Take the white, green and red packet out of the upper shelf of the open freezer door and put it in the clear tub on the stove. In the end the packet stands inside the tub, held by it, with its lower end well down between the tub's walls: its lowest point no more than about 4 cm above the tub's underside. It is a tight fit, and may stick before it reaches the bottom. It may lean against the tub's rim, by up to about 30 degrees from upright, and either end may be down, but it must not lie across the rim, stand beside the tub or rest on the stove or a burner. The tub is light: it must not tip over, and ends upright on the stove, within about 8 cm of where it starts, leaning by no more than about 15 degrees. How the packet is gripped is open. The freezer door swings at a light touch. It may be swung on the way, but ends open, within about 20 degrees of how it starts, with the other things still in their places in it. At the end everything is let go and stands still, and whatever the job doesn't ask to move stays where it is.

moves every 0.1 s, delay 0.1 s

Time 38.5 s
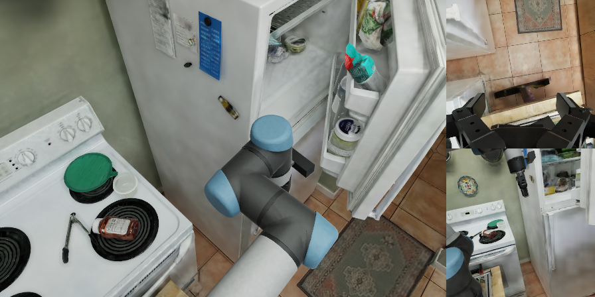C550 R537672349517598502563490423085

R540414557499469480500
R540414558499469480500
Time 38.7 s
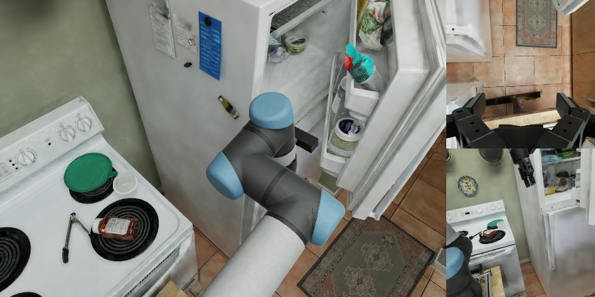C550 R542661355525597504571484432085

R540414558499469480500
R539414558500468480500
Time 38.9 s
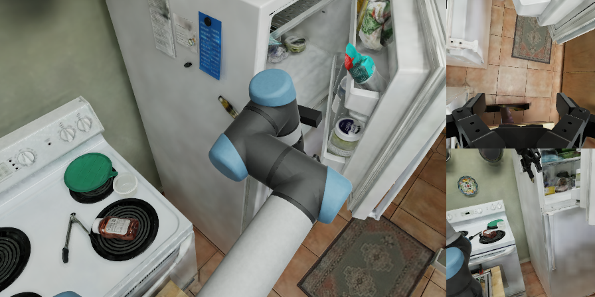C550 R547651362532594508578478442085

R539414558500468480500
R539414558500468480500
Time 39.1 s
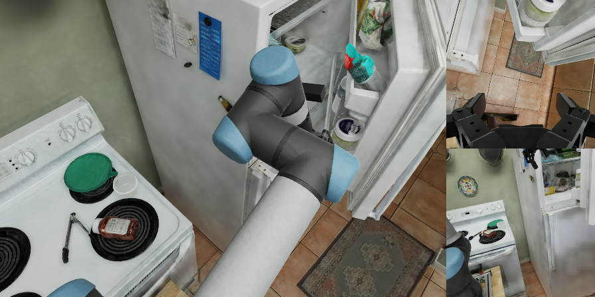C550 R552640369539591512583471452085

R539413558499469480500
R539414557499469480500
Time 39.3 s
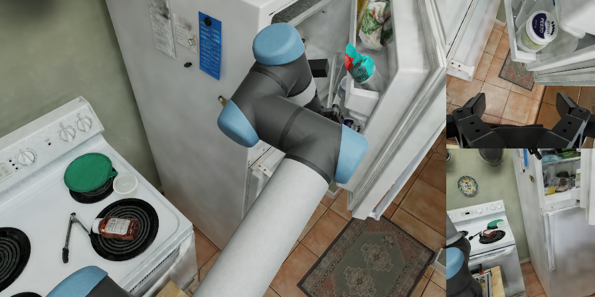C550 R557629376544588518586464464085

R539415556499469481500
R536422552499472482500
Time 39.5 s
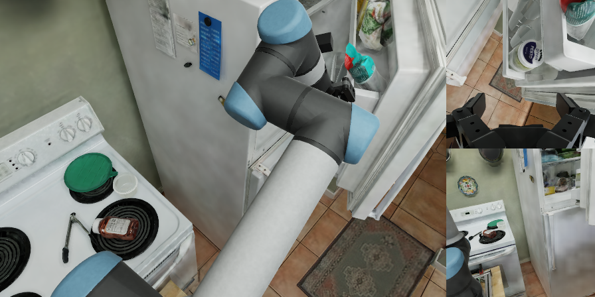C550 R562619383549584524587457475085

R533429548500474484500
R527441540500478486500
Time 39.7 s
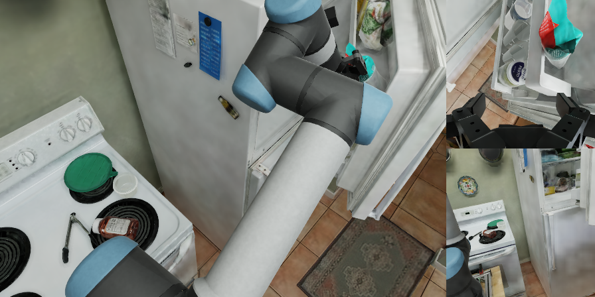C550 R566609389552580530586450486085

R523452534500482488500
R516468523500488492500
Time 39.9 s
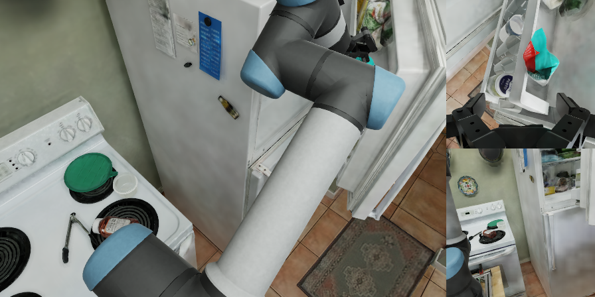C550 R570601395553577535583445494085

R511481515500492495500
R507490508500496498500
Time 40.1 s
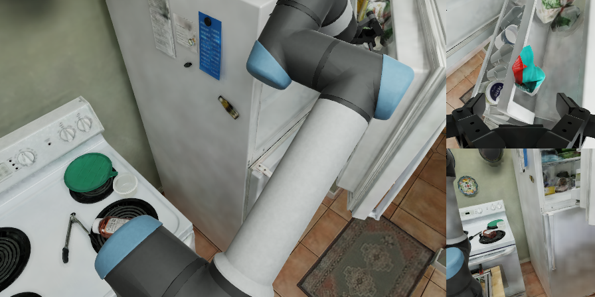C550 R572596398554575539581441499085

R504496504
R503499502
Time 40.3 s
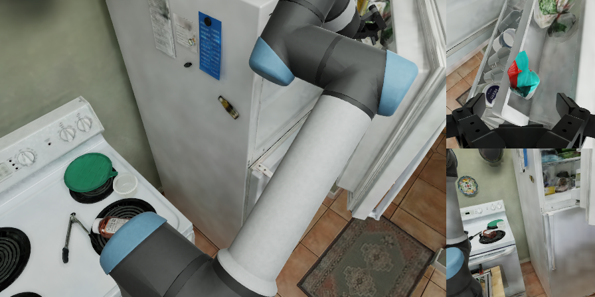C550 R573594399555574540580440501085

R502501501
R501502501
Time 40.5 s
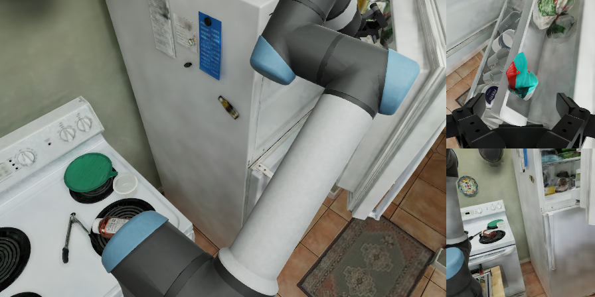C550 R573594399554574540580440501085

R501502501
hold
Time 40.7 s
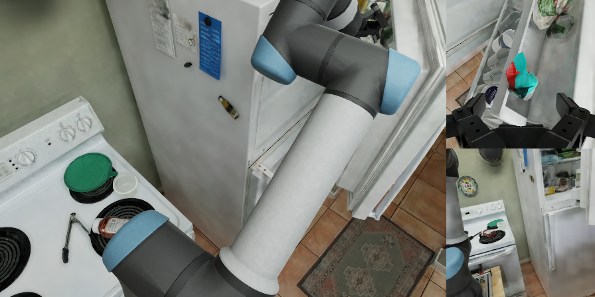C550 R573594399554574540580440501085

hold
hold
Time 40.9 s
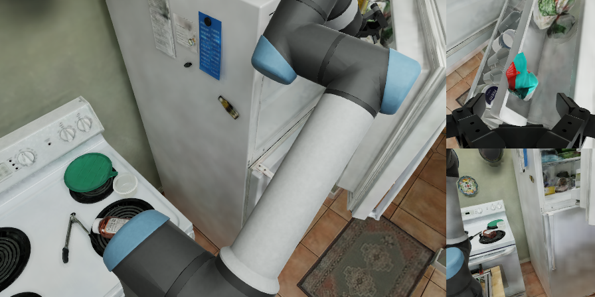C550 R573594399554574540580440501085

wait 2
R505507502500496497495
R511514504500491494495
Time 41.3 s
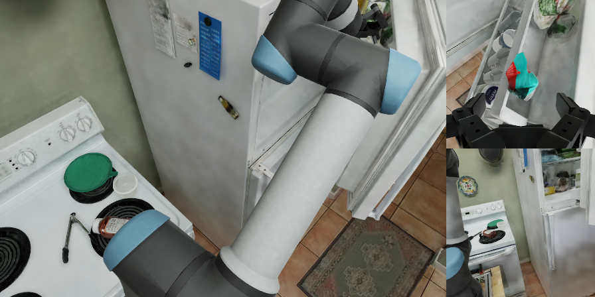C550 R573594399554574540580441501085

R518523509501489493492
R523529514501487492490
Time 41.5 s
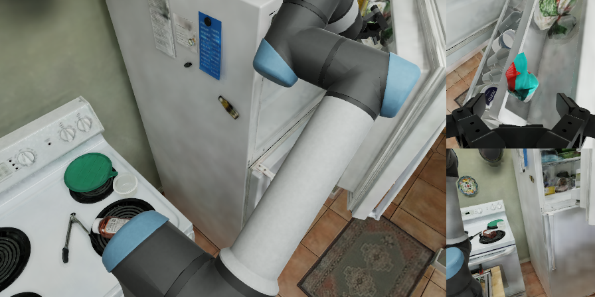C550 R574596400554573541579439504083

R524530516501490494500
R522529518501493495500
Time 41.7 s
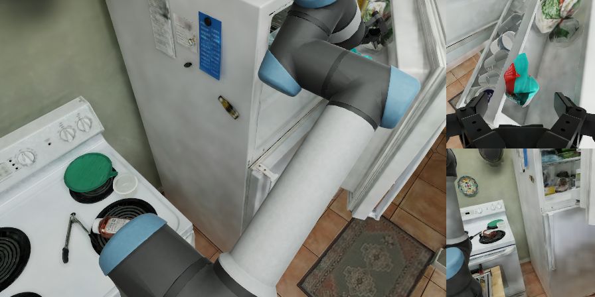C550 R577599402554571544577437507079

R519525517501496497500
R516521516
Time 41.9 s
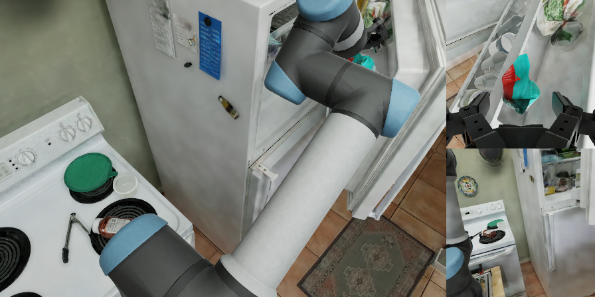C550 R580603404554570547575435510075

R513518514
R510515512
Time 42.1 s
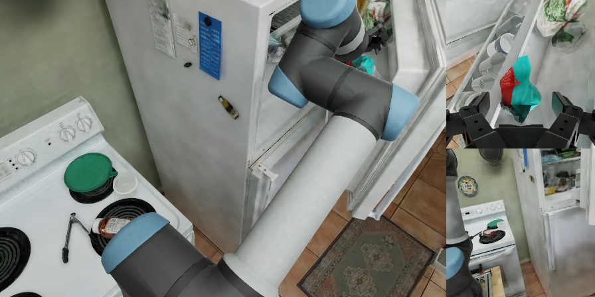C550 R582605406554569547575434510075

R507511509
R505507506
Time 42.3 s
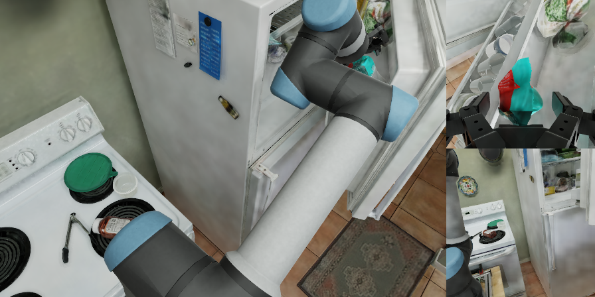C550 R583607407554569548574434510075

R503505503
R501503502
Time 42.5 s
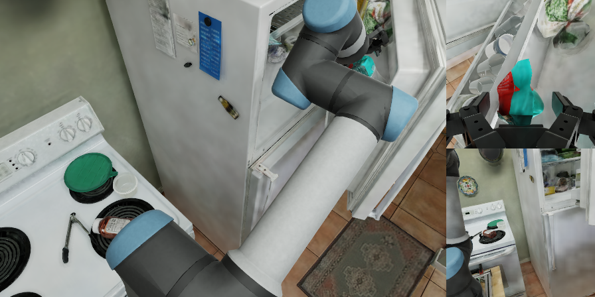C550 R584608408555569548574434510075

R501502501
R501502501
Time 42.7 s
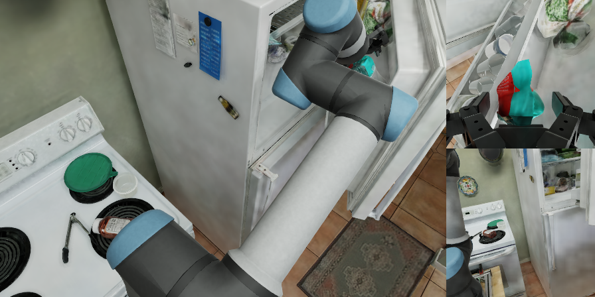C550 R584608408554569548574434510075

R500502501
hold
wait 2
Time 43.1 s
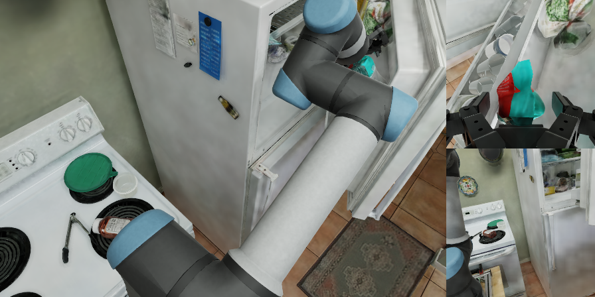C550 R584608408554569548574434510075

hold
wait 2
R500500500500500500460
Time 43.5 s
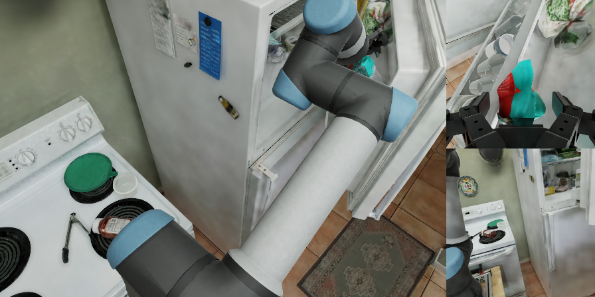C550 R584609408554569548574434510075

R500500500500500500460
R500500500500500500460
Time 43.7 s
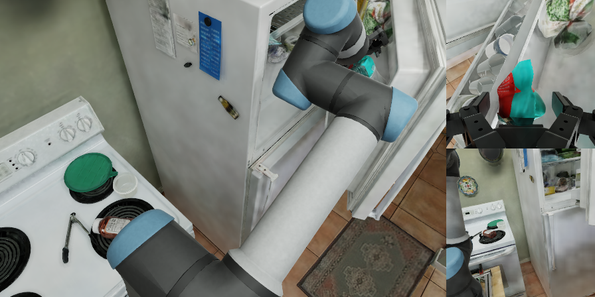C550 R584609408554569548574434510075

hold
R500500500500500500460
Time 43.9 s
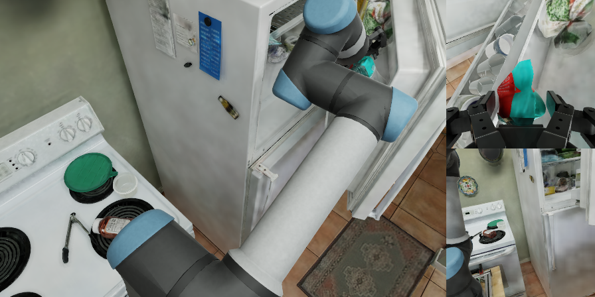C550 R584609408554569548574434510055

R500500499500500500460
R500500500499500501464
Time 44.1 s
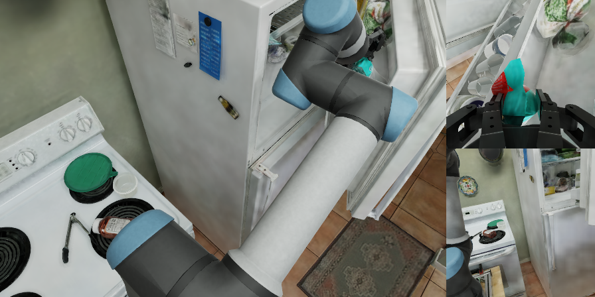C550 R584608408555568548574434510036

R500500500499500501464
R500500500499500501464
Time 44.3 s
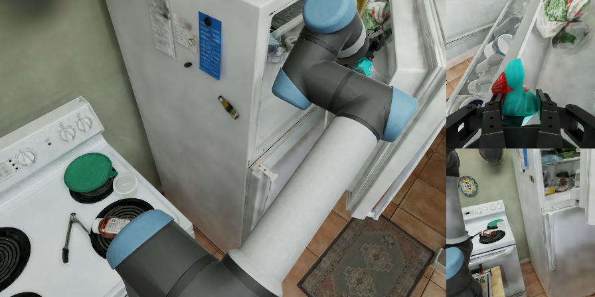C550 R584608408555569548574434510036

hold
hold
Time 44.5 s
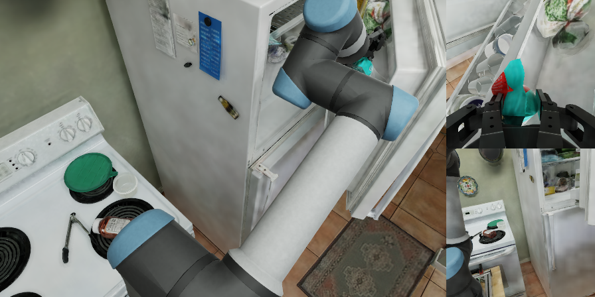C550 R584608408554569548574434510036

hold
hold
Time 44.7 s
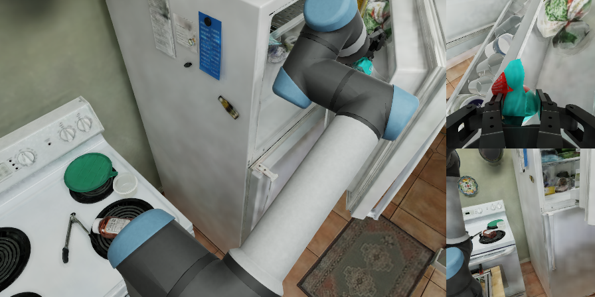C550 R584608408554569548575434511036

R499493501501499500490
R497486502502498500490
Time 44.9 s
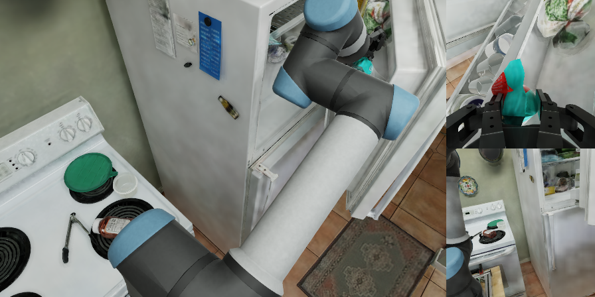C550 R584608408554569548575434511036

R493473503504496500490
R490462504506495500490
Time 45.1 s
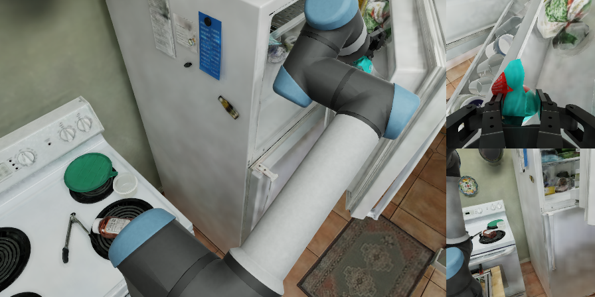C550 R584607409554569548575435511036

R479451506507494500490
R469445507508494501490
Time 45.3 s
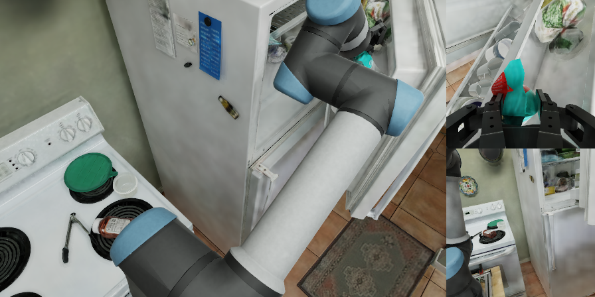C550 R583603409552569551575435511036

R463446508507494501490
R459449508507495501490
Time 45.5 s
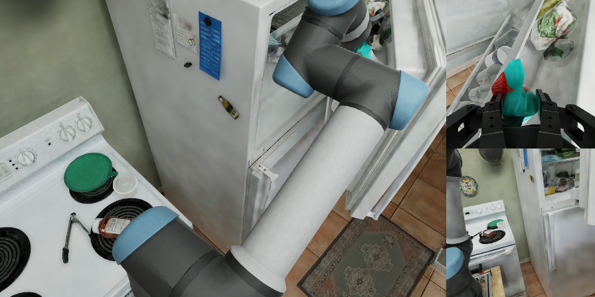C550 R580597410551567554575435511036

R463457507506495500490
R467464506505496500490
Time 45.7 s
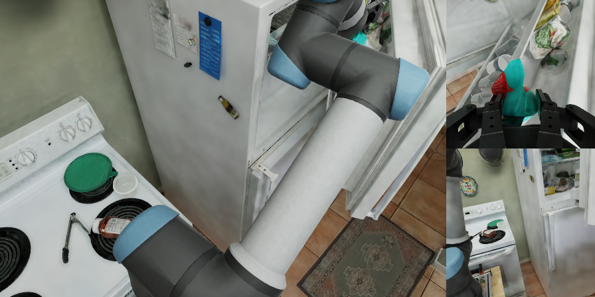C550 R575591411549566557575435511036

R477474504504497500490
R485483502503498500490
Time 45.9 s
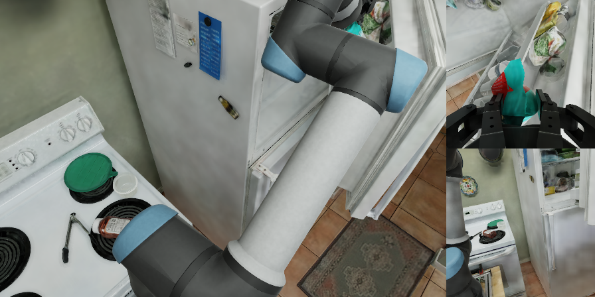C550 R571587412548565559575435511036

R491489501
R495493500
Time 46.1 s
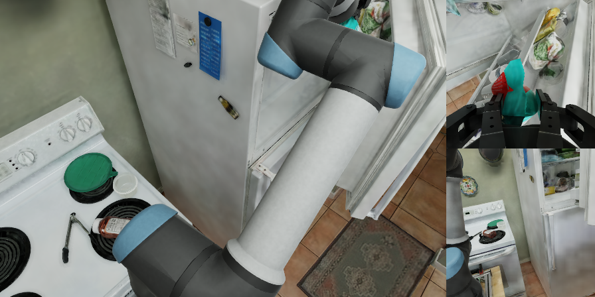C550 R569585412547565560575435511036

R497495500
R498496500
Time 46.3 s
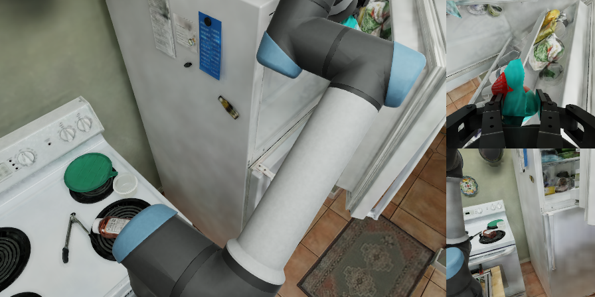C550 R568584412547564560575435511036

R499496500
R499497500
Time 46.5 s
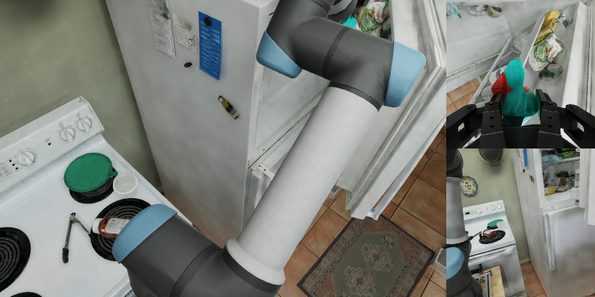C550 R568584413547564561575435511036

R499498500
R500499500
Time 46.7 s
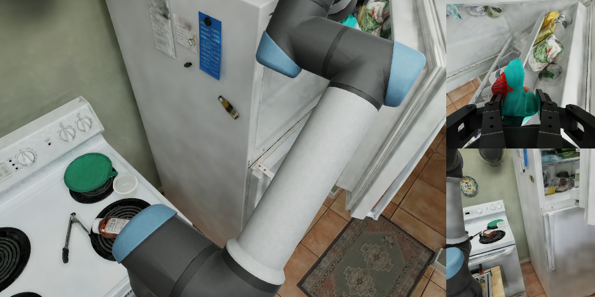C550 R568583413547564561575435511036

hold
hold
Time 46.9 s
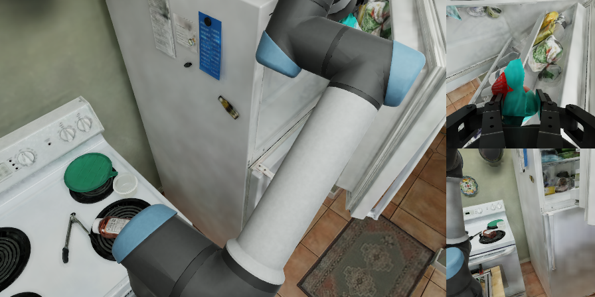C550 R568583413547564561575434511036

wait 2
R492501487498499501490
R483501475496498503490
R469501455494496506490
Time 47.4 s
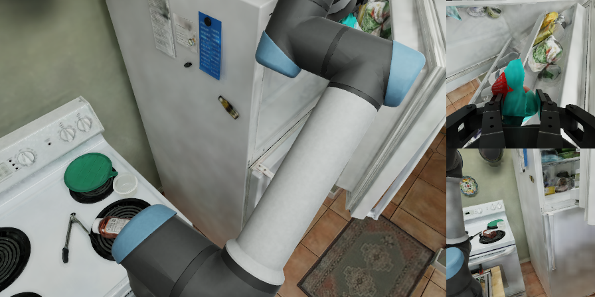C550 R567583412547564561575435511036

R458501438492495508490
R448503426490493510490
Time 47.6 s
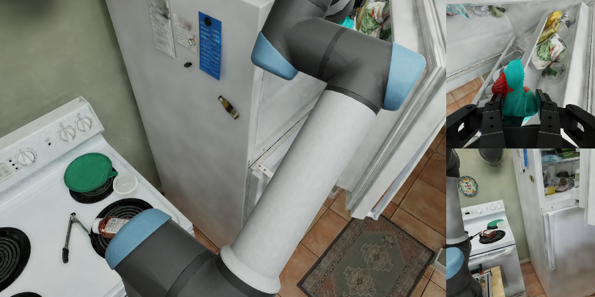C550 R564583408545566560576436514036

R441504418489492512490
R433513419488492513490
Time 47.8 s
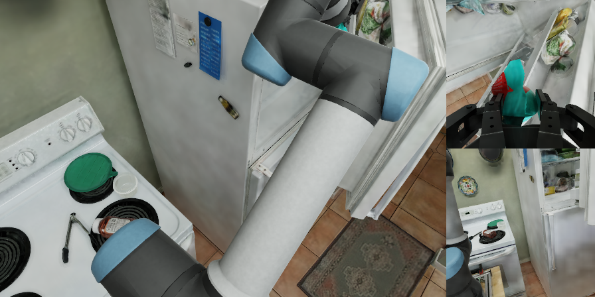C550 R558583399541570559578440518036

R427521422488491514490
R422536436487491515490
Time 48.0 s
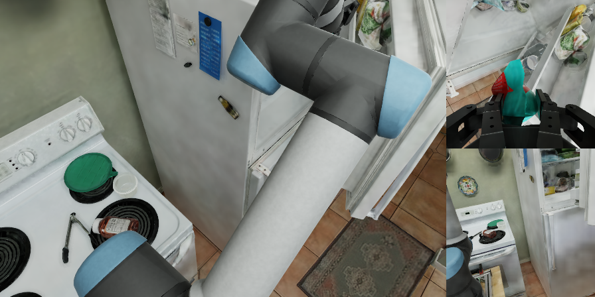C550 R550584389535575557580445524036

R419549450487491515490
R420563469487491514490
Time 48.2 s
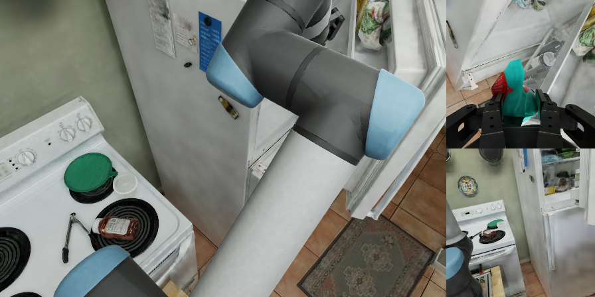C550 R541587381528579554582451529036

R421572485488491514490
R425579499489491513490
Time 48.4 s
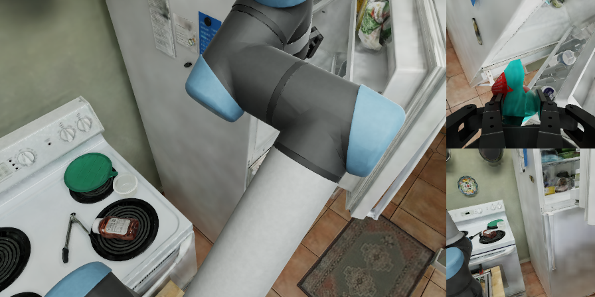C550 R531594377521584551584458535036

R427583510489492512490
R430585516490492512490
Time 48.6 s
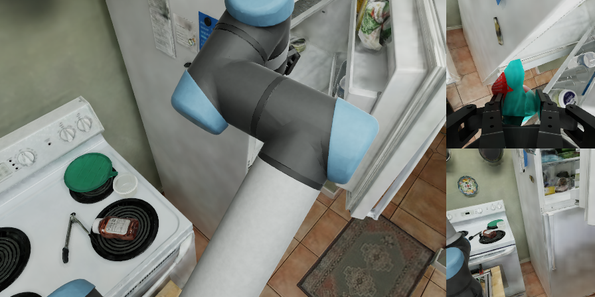C550 R522603376515587547584464540036

R431586520490493511490
R432587522490493511490
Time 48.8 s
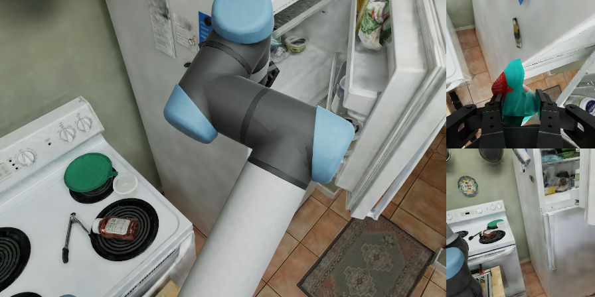C550 R514613378509589544585470544036

R432587523490493510490
R432587523490493510490
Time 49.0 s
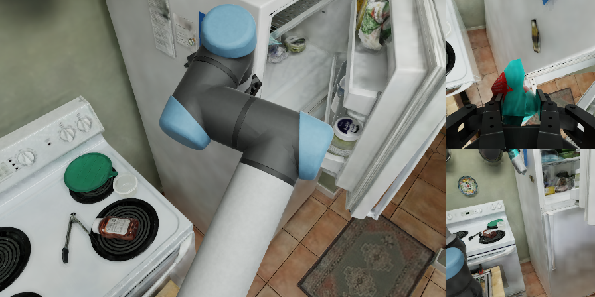C550 R506624381503591541585476547036

R432588524490493510490
R432588524490493511490
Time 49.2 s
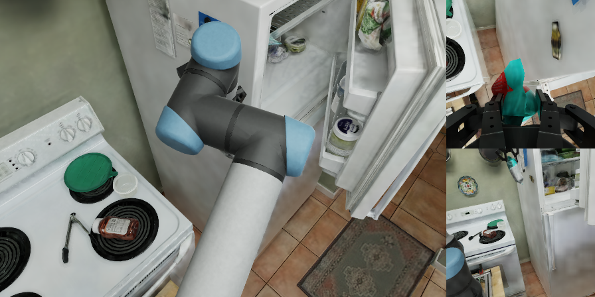C550 R498634384498593537584481551036

R432588524490493511490
R432588524490493511490
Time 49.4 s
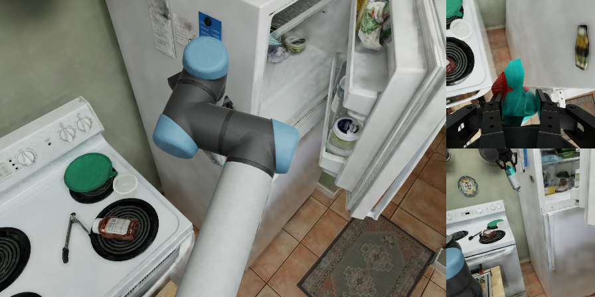C550 R490644387493594533583487554036

R432588524490493511490
R432588524490493511490
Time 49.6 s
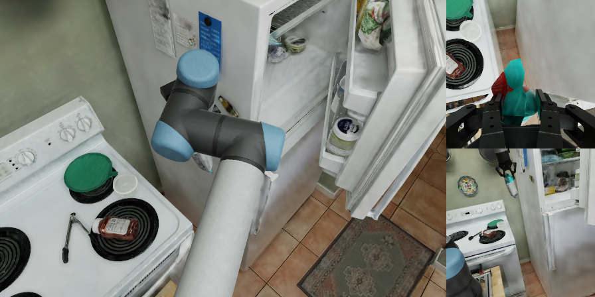C550 R482654390488595529582493557036

R432589524490493511490
R433588523490493510490
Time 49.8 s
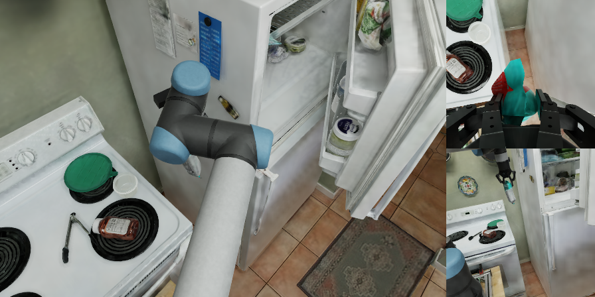C550 R474665393483595525581499559036

R433587523490493510490
R439580521491493510490
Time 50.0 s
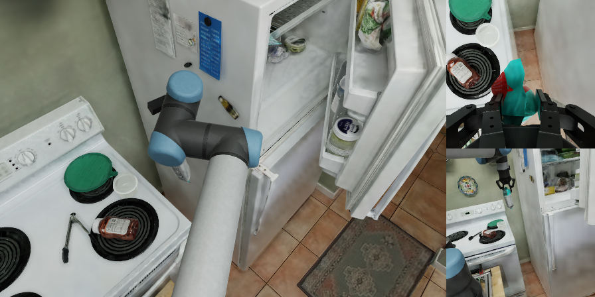C550 R466675396478595521579505562036

R443574519492494509490
R453562516493495508490
